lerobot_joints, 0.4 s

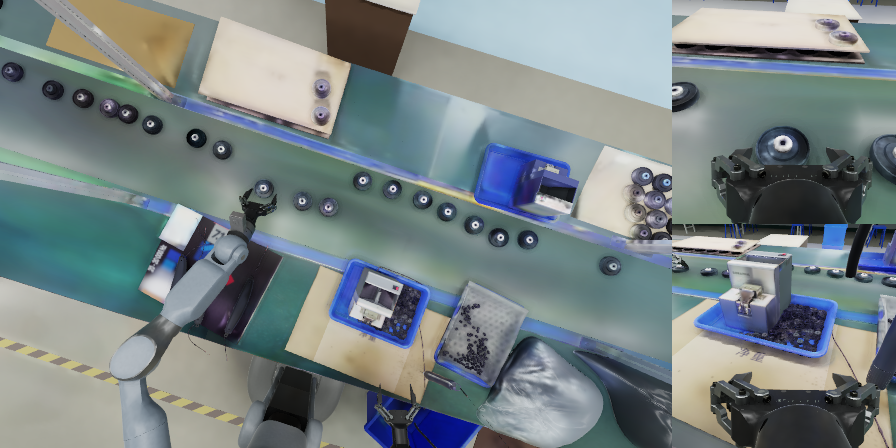R joints -117 72 69 135 25 -29 -31, 301 -326 97, 78 23 -58, 27 -96 -1, 103. L joints -15 -54 73 -50 -108 13 -18, 810 346 22, 76 5 -65, 8 -100 1, 96. Camera 725 27 1082, 5 1 -100, 30 -95 0
{"right_j1.pos": -116.8, "right_j2.pos": 71.6, "right_j3.pos": 69.4, "right_j4.pos": 135.5, "right_j5.pos": 25.1, "right_j6.pos": -29.3, "right_j7.pos": -30.9, "right_grip.pos": 100, "left_j1.pos": -15.3, "left_j2.pos": -53.9, "left_j3.pos": 72.9, "left_j4.pos": -50.4, "left_j5.pos": -107.7, "left_j6.pos": 12.5, "left_j7.pos": -17.9, "left_grip.pos": 93}

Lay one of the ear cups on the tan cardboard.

{"right_j1.pos": -116.8, "right_j2.pos": 71.6, "right_j3.pos": 69.4, "right_j4.pos": 135.5, "right_j5.pos": 25.1, "right_j6.pos": -29.3, "right_j7.pos": -30.9, "right_grip.pos": 100, "left_j1.pos": -13.5, "left_j2.pos": -56.8, "left_j3.pos": 71.6, "left_j4.pos": -44.3, "left_j5.pos": -105.8, "left_j6.pos": 13.2, "left_j7.pos": -15.6, "left_grip.pos": 54}
